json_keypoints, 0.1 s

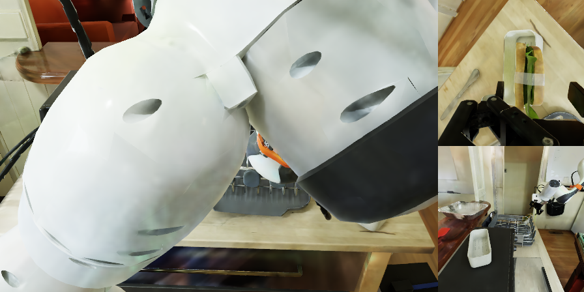R 519 -210 162, 38 -45 -81, -80 28 -53, 72. Camera -154 -254 713, 72 35 -60, 43 -90 -2
{"arm": {"points": [473.5, -156.4, 259.3, 556.2, -222.6, 186.6, 482.5, -196.9, 137.6]}}

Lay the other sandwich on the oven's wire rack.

{"arm": {"points": [479.0, -179.9, 232.6, 565.7, -239.0, 158.6, 493.6, -212.0, 109.1]}}
